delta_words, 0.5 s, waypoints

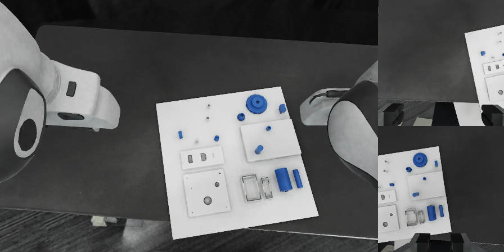R 291 508 194, 1 100 -1, 100 -1 0, 20. L -213 482 185, -1 100 1, 100 1 -6, 78. Camera 807, 0 94 35, 100 0 0

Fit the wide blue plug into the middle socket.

R left 8 down 99 away 63 ccw 5 open 5 L left 33 away 1 tipaway 0
